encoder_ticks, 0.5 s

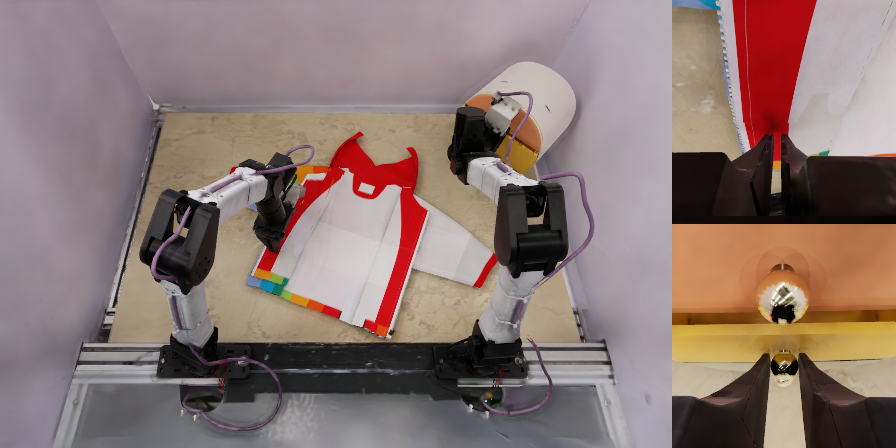R joints 5 113 75 9 47 21, 519 -380 143, 65 -68 -34, -72 -69 1, 21. L joints -24 109 73 -54 4 -5, 273 165 40, -4 -7 -100, -33 -94 8, 7. Camera -148 16 971, 46 0 -89, 0 -100 0
2099,3334,2900,2155,2581,2290,21,1770,3290,2882,1435,2098,1995,7

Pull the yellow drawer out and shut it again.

2090,3357,2915,2190,2579,2268,0,1770,3290,2882,1435,2098,1995,0
